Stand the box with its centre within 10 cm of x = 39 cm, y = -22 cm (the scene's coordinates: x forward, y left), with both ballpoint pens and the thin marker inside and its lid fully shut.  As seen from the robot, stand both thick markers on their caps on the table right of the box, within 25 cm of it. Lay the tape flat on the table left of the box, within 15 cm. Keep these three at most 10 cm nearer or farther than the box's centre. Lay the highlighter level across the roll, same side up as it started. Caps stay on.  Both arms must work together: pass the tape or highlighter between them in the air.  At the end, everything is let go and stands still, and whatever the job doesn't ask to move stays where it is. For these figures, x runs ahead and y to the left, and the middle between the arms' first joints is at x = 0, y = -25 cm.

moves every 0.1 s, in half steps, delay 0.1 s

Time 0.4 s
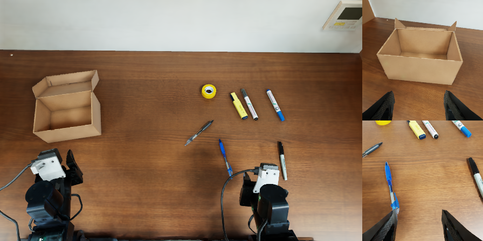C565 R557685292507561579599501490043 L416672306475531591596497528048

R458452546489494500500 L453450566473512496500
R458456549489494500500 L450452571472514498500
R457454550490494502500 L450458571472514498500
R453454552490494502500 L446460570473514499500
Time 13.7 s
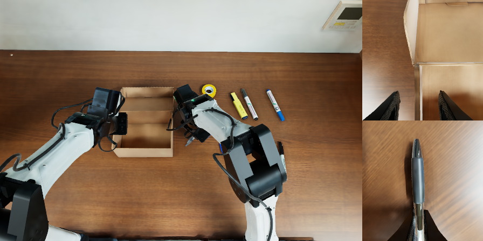C565 R519706335514598516570501428009 L449688337498589546600501503039

R496470493499492499492 L504484496
R491442489499484499492 L507470493499500499500
R489428492501482499492 L508462497
R473420510511470506492 L507426504503502491500
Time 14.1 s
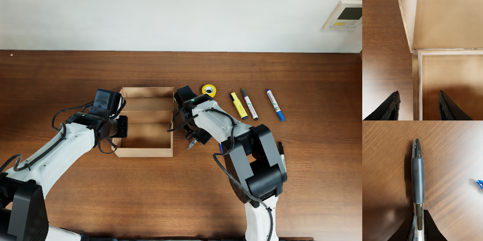C565 R521706331517598510572494431009 L449689333497591541600502502039

R468414522517460508492 L509394506504504487500
R468424522516464510492 L509396514510504487500
R466430515513458507492 L482414533511506474500
R465434510511452506492 L451442539504508465500
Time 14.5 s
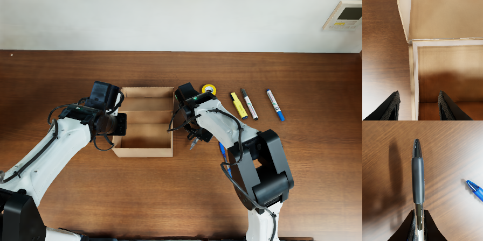C565 R521700332515598513581496441009 L451681331502593536600498500039

R462430508511444506492 L430458543499512458500
R460426503511440506492 L437468547499520455500
R460426501510438507492 L457490550497526452500
R460430498509438506492 L470500557498526451500
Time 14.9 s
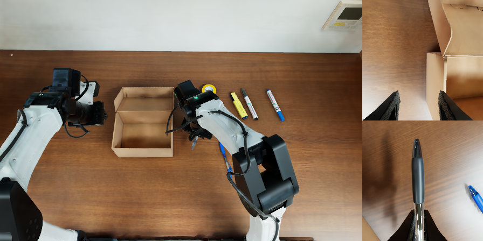C565 R518695332510598517592497462009 L438677336520593531598478503039

R463432495509438506492 L484512568501526450500
R462432496509438506492 L492518574504524450500
R462430496510438507492 L500524572505522449500
R460428498510436507492 L501526568505520449500
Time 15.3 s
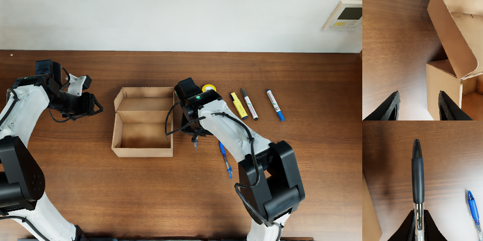C565 R516690330505598518599497488009 L434684346544587521589455499039

R458426498511436508492 L512530559505518449500
R456422499511436508492 L525534552505518449500
R455418503513436510492 L529530539507516456500
R453414508514436511492 L526522534508512460500
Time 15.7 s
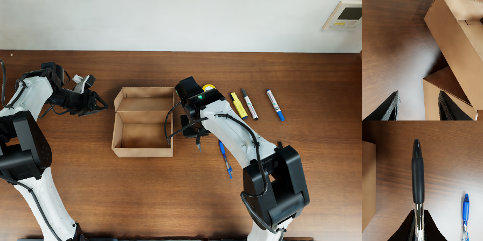C565 R515687328501599516599497517009 L436695352566575511575434497039

R452410509516436513492 L519508529511508469500
R453410508517436514492 L512498528511506474500
R453410505517436514492 L506490523511504483500
R455410503517436514492 L500484520513502490500
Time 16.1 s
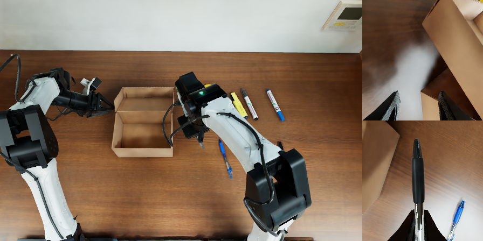C565 R513682327495599514590499544009 L440700354576565507565424496039

R459422508516454513492 L496482516513502493500
R461424509516456513492 L495484514511502494500
R463426506516460513492 L493484516511502497500
R463428506516460513492 L493486516510500496500
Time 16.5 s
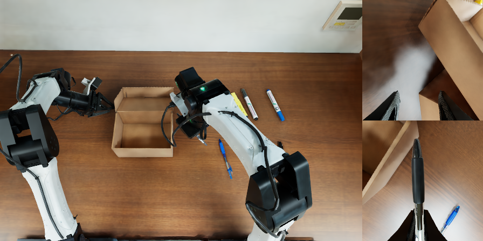C565 R510677326490599512578500563009 L440699355577563508563423495039

R466436506514470511492 L493490510508500497500
R466436506514470511492 L494496506
R468436505514470511492 L494498503
R466436503513466513492 L496500504
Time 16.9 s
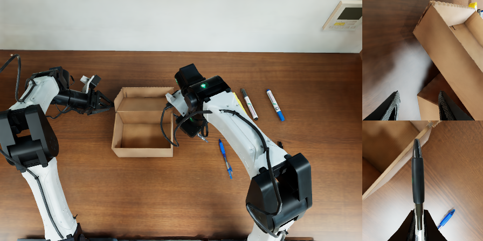C565 R509675326488599512569500573009 L440698356578561509562422492039

R465438502513466513492
R466442506513474513492
R469450506511484511492
R472456506510490510492
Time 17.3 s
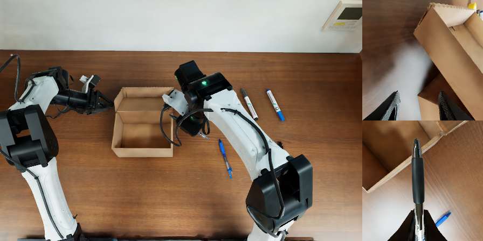C565 R508672326485598511559500580009 L440698357579561510562422491039

R473458505510492510492
R473460505510492510492
R473460505510494510492
R477466503509494508492
